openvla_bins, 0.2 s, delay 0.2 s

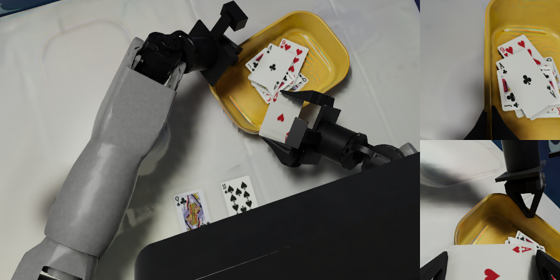R 119 -40 914, -74 -39 55, 35 -92 -18, 85. L 49 -170 992, 64 -18 75, 56 77 -29, 4. Camera 990, 0 -22 -97

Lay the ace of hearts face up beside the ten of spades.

133 161 132 132 140 94 232 128 128 128 128 128 128 0
